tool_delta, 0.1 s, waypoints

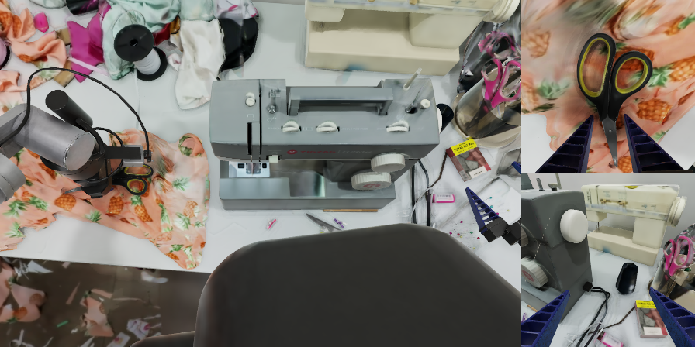R 425 647 165, -44 26 86, 89 0 46, 103. L -348 825 210, 1 100 0, 17 0 -99, 42. Camera 850, 0 97 26, 100 0 0

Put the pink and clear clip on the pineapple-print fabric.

L501501483500500500501
